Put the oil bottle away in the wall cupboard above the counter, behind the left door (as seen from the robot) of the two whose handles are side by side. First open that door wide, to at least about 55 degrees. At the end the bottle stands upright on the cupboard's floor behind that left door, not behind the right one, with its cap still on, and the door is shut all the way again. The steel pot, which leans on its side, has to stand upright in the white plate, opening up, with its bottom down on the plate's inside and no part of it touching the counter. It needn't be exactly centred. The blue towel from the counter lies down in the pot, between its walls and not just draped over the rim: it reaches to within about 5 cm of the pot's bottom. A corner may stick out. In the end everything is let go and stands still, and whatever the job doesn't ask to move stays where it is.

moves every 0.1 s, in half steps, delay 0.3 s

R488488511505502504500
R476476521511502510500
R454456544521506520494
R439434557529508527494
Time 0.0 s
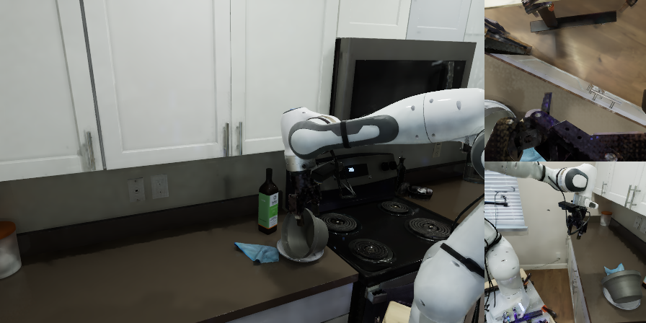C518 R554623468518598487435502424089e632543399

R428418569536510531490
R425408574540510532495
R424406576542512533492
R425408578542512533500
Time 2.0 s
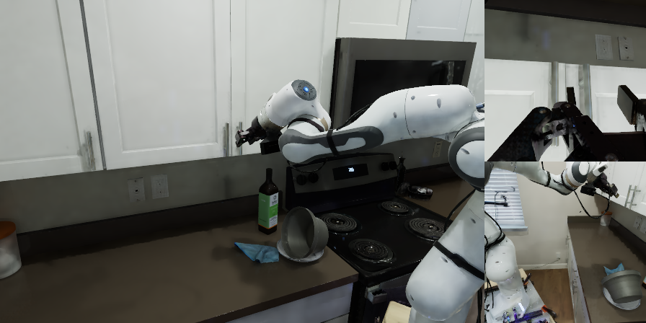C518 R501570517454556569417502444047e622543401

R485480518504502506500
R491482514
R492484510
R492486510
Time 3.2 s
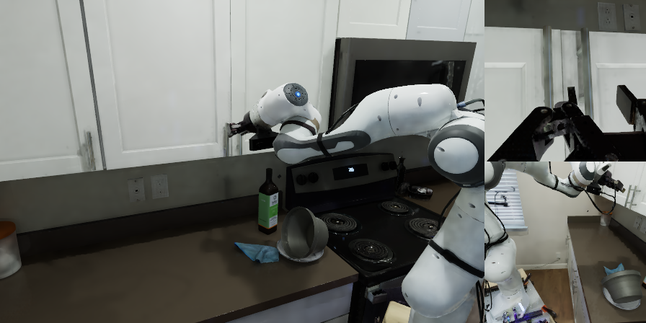C518 R495564524452547574416500446046e616543406

hold
R494510511
R486518523
R471532543
R457542559
R451544566
R451540566
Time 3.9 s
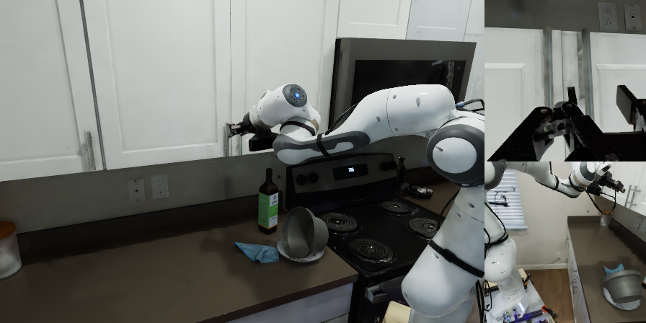C518 R494565525452547574416500446046e615543407

R456530555
R461520546
R472508528502498501460
R482500515502498501460
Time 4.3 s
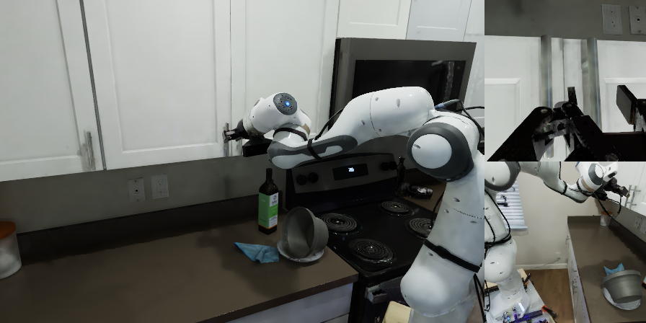C518 R489572533453547574416500446046e610544415

R489496507500498500460
R493496502500498500466
R496496501500498500476
R496500499500498500485
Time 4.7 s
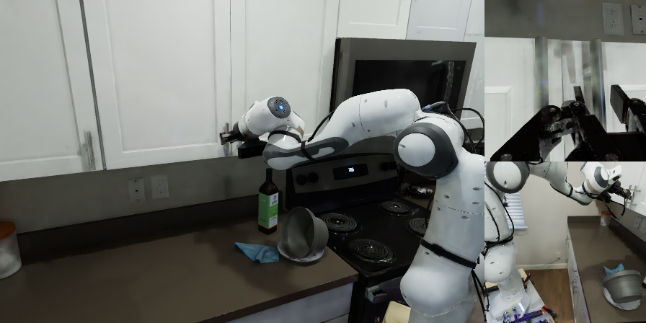C518 R486575538452547574416500446029e607545420

R497500501500500500487
R497500501500500500487
R497500501500500500487
hold
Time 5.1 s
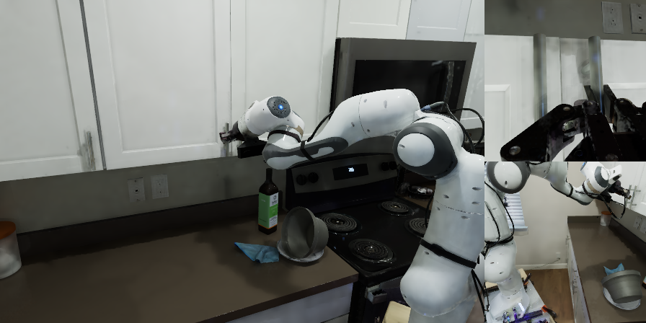C518 R485574538452547574416500446013e607545420

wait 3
R503500478
R511500455500502500490
R517500425500504500490
R524500398500506500490
R527500374498506499490
R526500359498506499490
R525500350501506498490
R519500348
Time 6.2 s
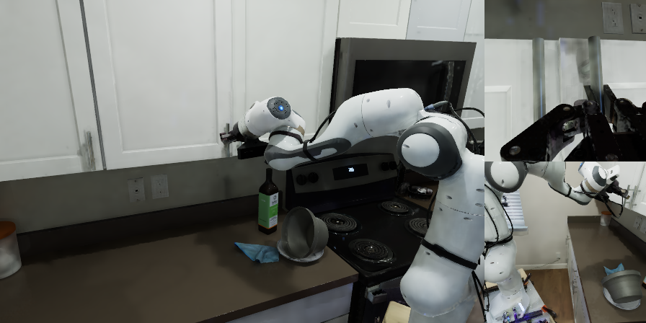C518 R487574534453547575415500447013e608545417

R513500374
R508500376502502501490
R503500377
R499500371501502503490
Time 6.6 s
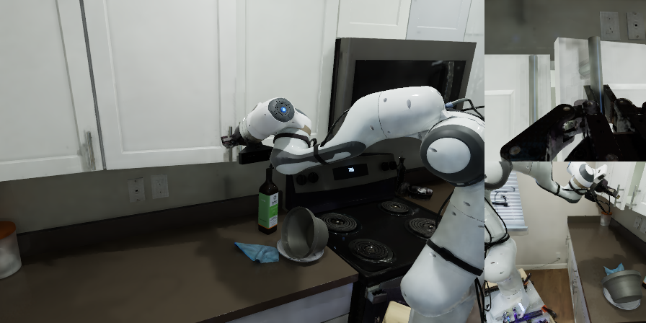C518 R490574519457548577413500451013e614543407

R498500387
R493500384501500503490
R489500382501500503490
R485500375501502503490
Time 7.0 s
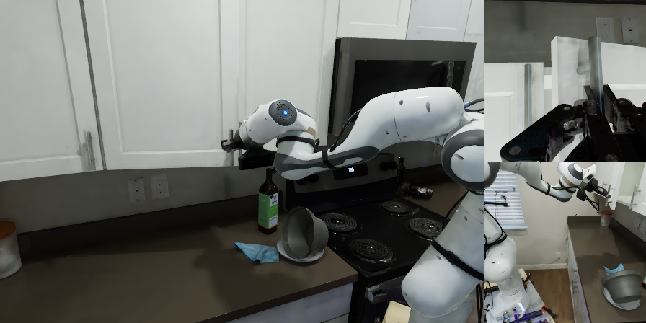C518 R491574507459548578411500454013e618543399

R485500394
R480500390501500503490
R475500391
R473500385499500502490
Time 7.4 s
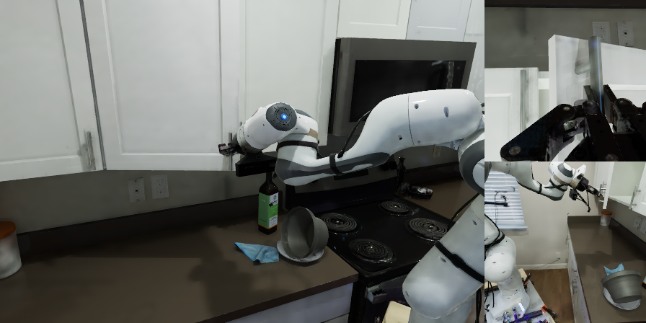C518 R491574494462547579410501456013e621544393

R475500403
R470500401497498503490
R467500403497500503490
R464500399497502501490
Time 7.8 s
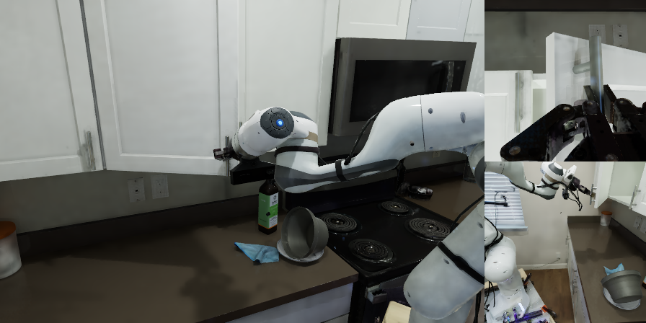C518 R489574481464546581409502459013e623544388

R468500420
R464500418497502501490
R463500422496504501490
R458500418496506501490
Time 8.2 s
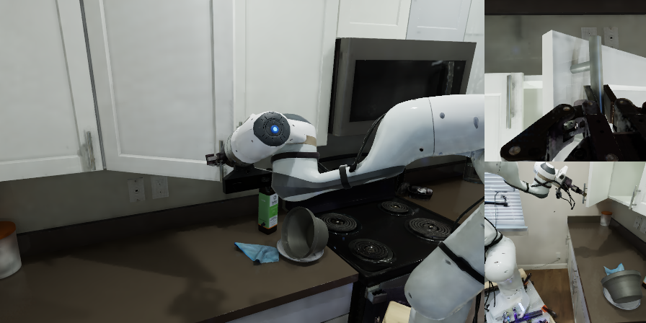C518 R485574468464546581409501459013e623545386

R465500434496506501490
R461500434496506501490
R458500435498508499490
R454500430498508499490
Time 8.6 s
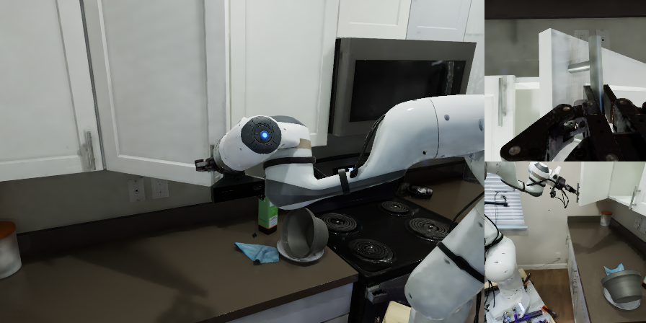C518 R480574456465546582408500460013e621545386

R461500445500506500490
R461500447500506500490
R464500456501508498490
R465500459501508498490
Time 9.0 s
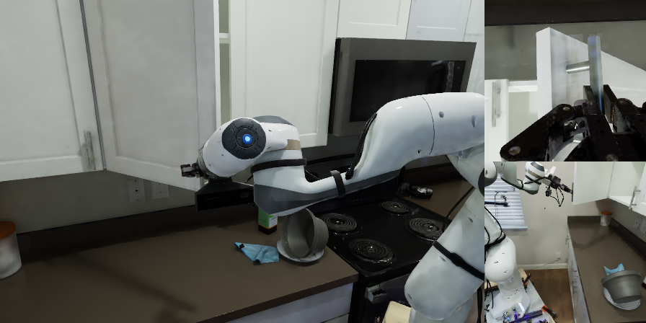C518 R473574445467547582407499462014e615545389

R467500461501506498490
R471500467
R480500478
R484500484
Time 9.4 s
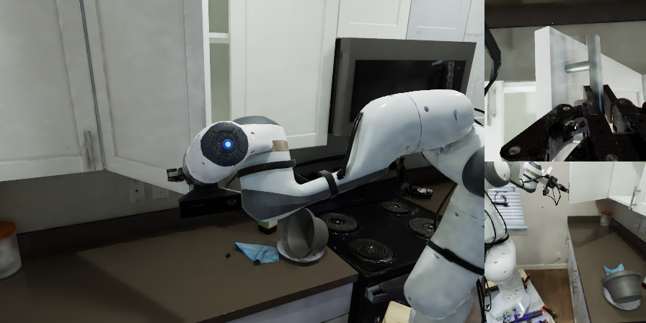C518 R468574437469547583406499465013e608544395

R485500487
R486498485
R486498485503502499490
R484498484
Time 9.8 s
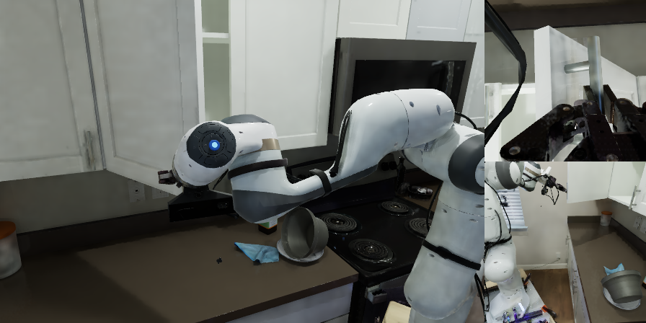C518 R465574434470548582406499466014e603545400

R484498484
R487498487
R491498491
R496498494
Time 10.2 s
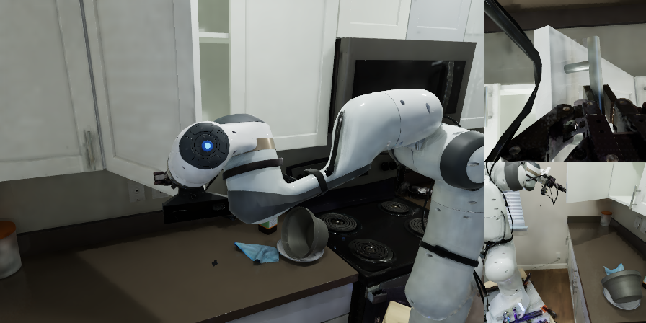C518 R463574432470548583406499467014e600546403

R497498497
hold
hold
hold
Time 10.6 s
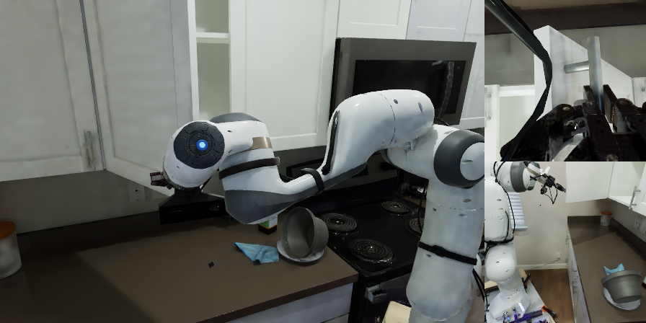C518 R462574431471549582406499467014e597546405

hold
hold
hold
R503500503
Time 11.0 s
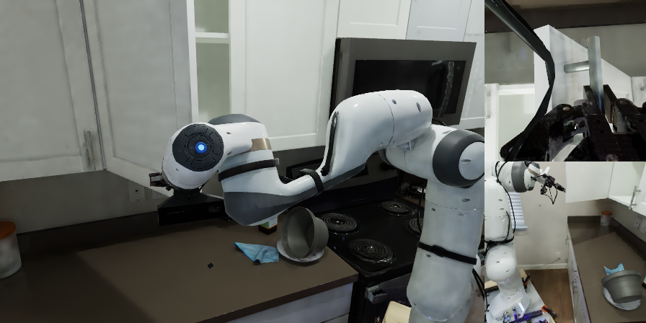C518 R461574430470548583406499467014e597546405

R503500503
R503500503501502498517
R503500503501502498517
R503500503501502498517
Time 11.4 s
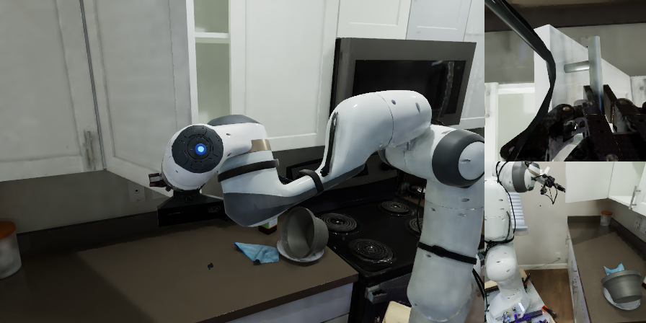C518 R461574430470547583406499467014e597546406

R504502499498502499509
R504504493
R505502491
R505502491
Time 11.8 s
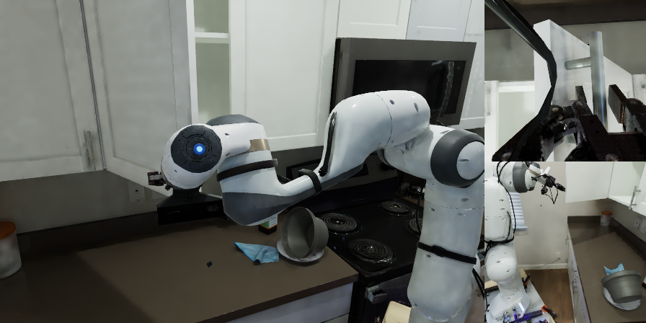C518 R461574431471547584406500467030e596547406

R504502495
R503504497
R503504499
R503504499
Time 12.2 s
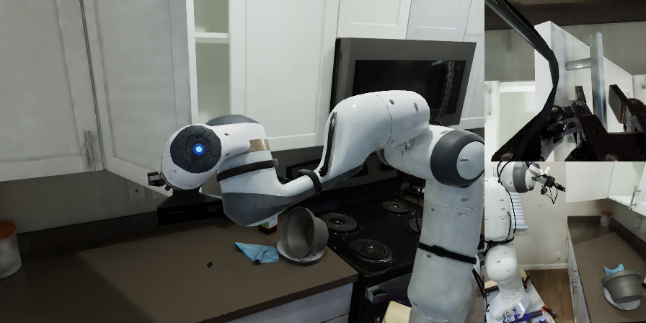C518 R461574431471547584405500467030e596547406

R509492480
R515480461
R530468441
R543460428500500500500
R548458434
R567470470506504500500
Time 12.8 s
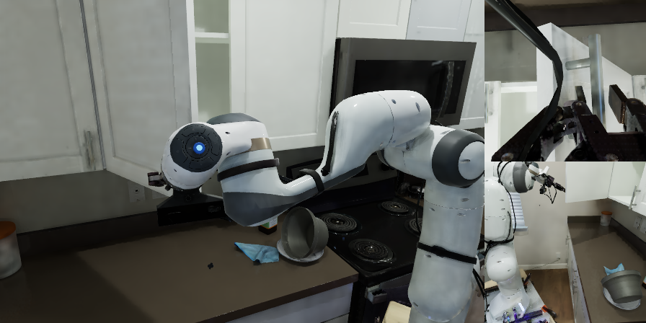C518 R462573428471547583405500468030e597547405

R580488506508506501500
R593502537510510501500
R574504544512508502500
R576508555514508503507
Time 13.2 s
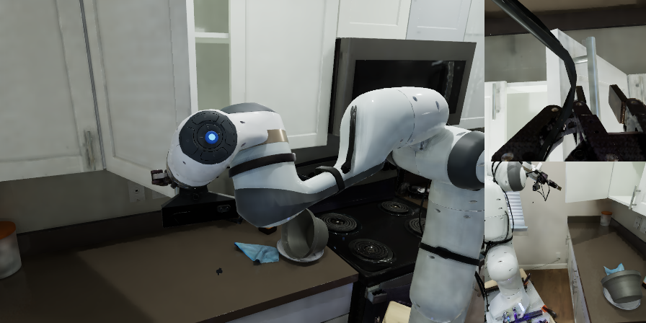C518 R468569418472549582405499468030e600546400

R579514560514506503507
R585522568514506503505
R570516555514504503500
R569520559514504503500
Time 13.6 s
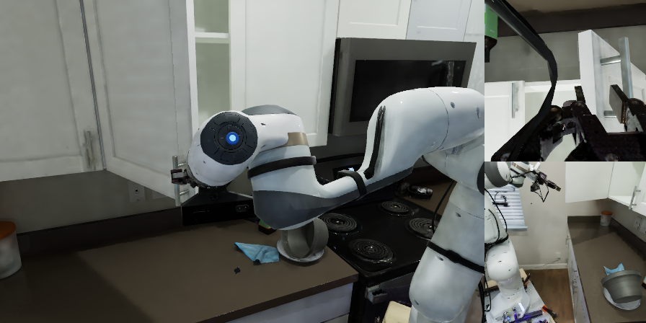C518 R479569421476549584404500473035e611545392

R568526563511504504500
R570534574511504504500
R556528561509502503500
R552532566509502503507
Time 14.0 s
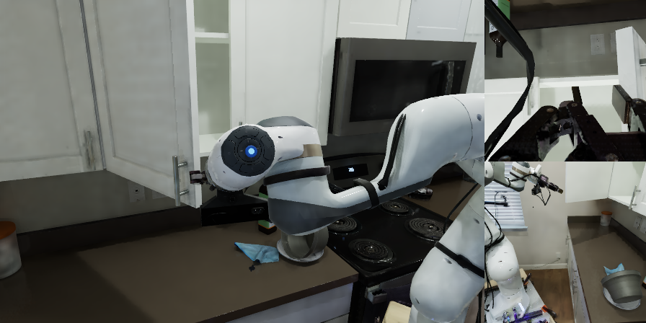C518 R487572429479545587403501476037e620545385

R551534570509502503507
R551540580511502504505
R542532565511502506500
R538532570513502506500
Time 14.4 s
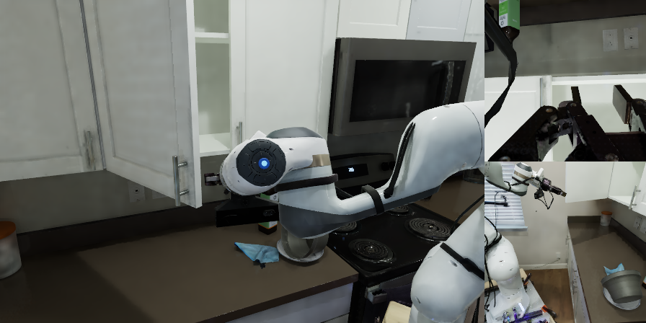C518 R494576438482542589402502479041e626546381

R536532575515502507500
R536536588515502505500
R530528573513500504500
R530530575513500504506
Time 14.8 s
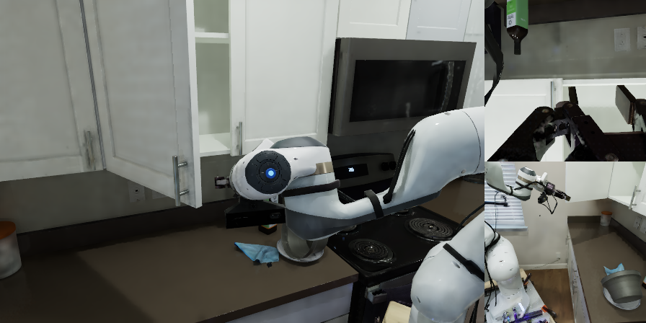C518 R500581447484540590402502482044e630547380

R529532577513500504506
R530536588515502505505
R526532572511500504500
R526534574511500504500
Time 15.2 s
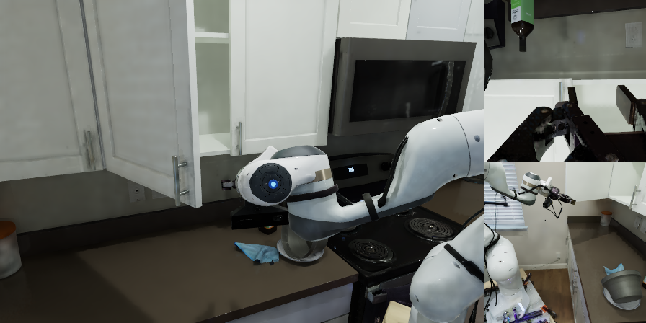C518 R503585458486536592401502484047e630547379

R525536576511500504500
R526542585513500504500
R521538568509498503500
R521544570508498503506
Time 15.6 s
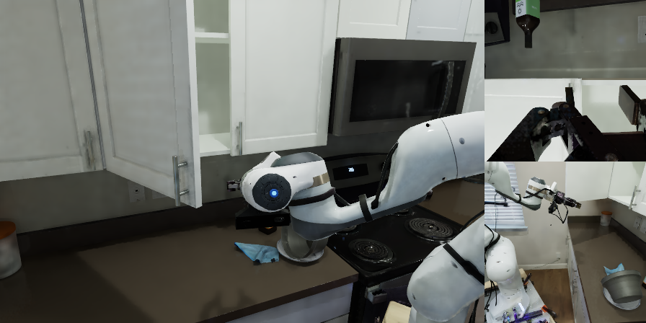C518 R507589468488532594401502487050e629547379

R520544574508498503506
R523550584509500503505
R517546569506498502500
R516550571506498502500
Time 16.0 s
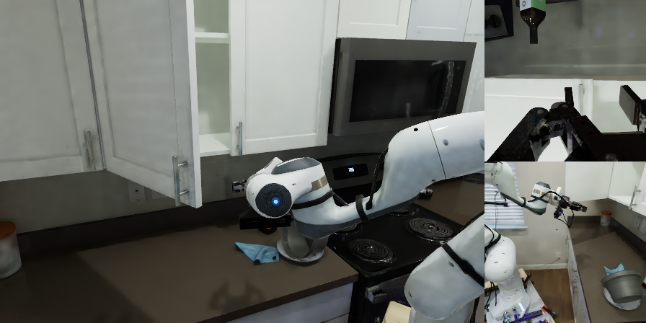C518 R510593479490527596401502489054e626547380

R518550573506498502500
R521554583508498503500
R518548565
R518552567504498501506
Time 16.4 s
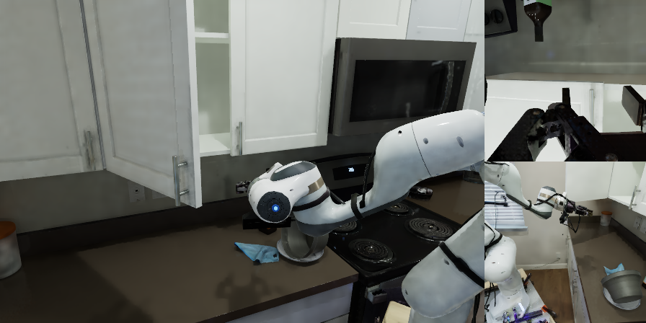C518 R513597489492522597400502492056e622546383

R519552570504498501506
R522556579506498502505
R518550565
R520552568504500501500
